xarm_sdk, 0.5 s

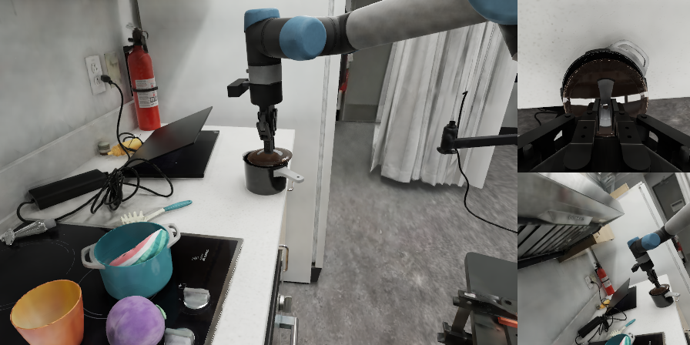R 678 -250 309, -7 -2 -100, 21 -98 0, 12. Camera 375 444 614, 39 -81 -45, -90 -43 0
arm.set_servo_cartesian([678.0, -249.7, 308.8, 179.9, 4.2, 12.0])
arm.set_gripper_position(117)

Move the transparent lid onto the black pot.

arm.set_servo_cartesian([686.3, -245.8, 305.6, 180.1, 4.2, 12.0])
arm.set_gripper_position(3)
